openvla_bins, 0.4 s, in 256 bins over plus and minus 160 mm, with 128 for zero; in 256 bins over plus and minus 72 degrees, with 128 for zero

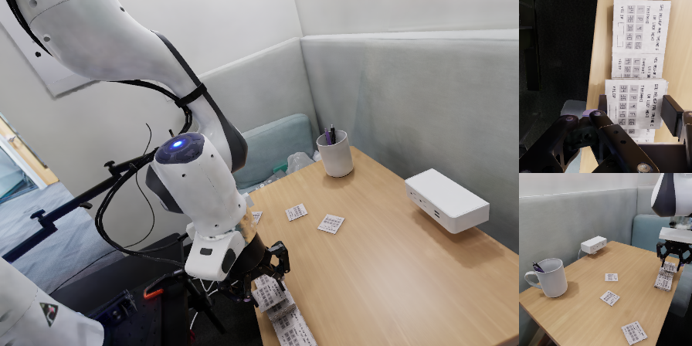R 16 235 524, 35 79 50, 88 -47 12, 54. Camera 503, -37 -79 -49

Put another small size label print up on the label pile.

129 130 129 128 128 128 110
